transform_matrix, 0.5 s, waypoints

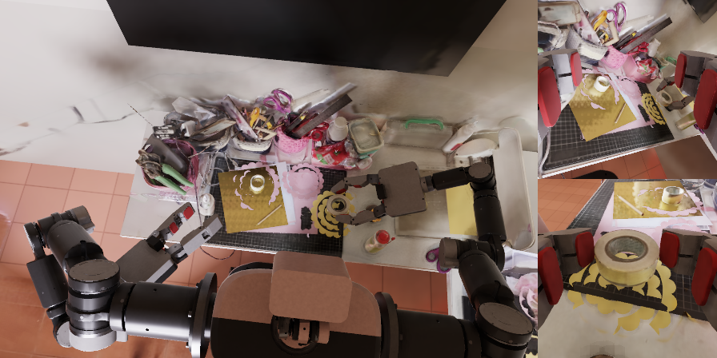R 370 -137 78, -17 85 -50, 98 19 -2, 64. L 258 252 230, 79 -56 -24, -36 -75 55, 106. Camera 6 58 1296, 33 2 -94, 11 -99 1
right matrix: -0.080 0.982 -0.174 0.370 0.499 0.190 0.846 -0.137 0.863 -0.019 -0.505 0.078; gripper: 0.064
left matrix: 0.492 -0.363 0.791 0.258 0.350 -0.750 -0.562 0.252 0.797 0.553 -0.242 0.230; gripper: 0.106

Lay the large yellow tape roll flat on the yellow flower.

right matrix: -0.077 0.981 -0.176 0.368 0.499 0.191 0.845 -0.138 0.863 -0.023 -0.504 0.060; gripper: 0.063
left matrix: 0.488 -0.363 0.794 0.259 0.350 -0.751 -0.559 0.254 0.799 0.551 -0.239 0.231
